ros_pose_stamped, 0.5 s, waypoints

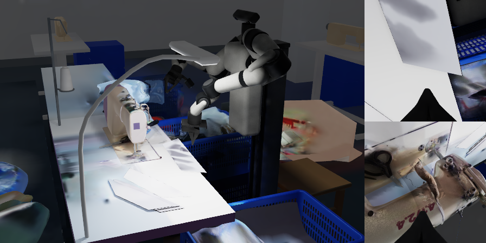R 292 -233 238, 55 45 -70, -2 85 53, 0. L 307 164 124, 3 -9 -100, -95 31 -6, 0. Camera 896 1710 819, -31 -89 -34, -94 33 0
right_pose: {position: {x: 0.2918, y: -0.2327, z: 0.2376}, orientation: {x: 0.069, y: 0.921, z: 0.266, w: 0.278}}
right_gripper: {position: 0.0000}
left_pose: {position: {x: 0.3067, y: 0.1635, z: 0.1244}, orientation: {x: 0.587, y: -0.808, z: 0.046, w: 0.015}}
left_gripper: {position: 0.0000}

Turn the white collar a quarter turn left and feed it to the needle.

right_pose: {position: {x: 0.3000, y: -0.1926, z: 0.1662}, orientation: {x: 0.147, y: 0.885, z: 0.415, w: 0.149}}
left_pose: {position: {x: 0.3214, y: 0.1594, z: 0.1058}, orientation: {x: 0.440, y: -0.892, z: 0.100, w: 0.008}}
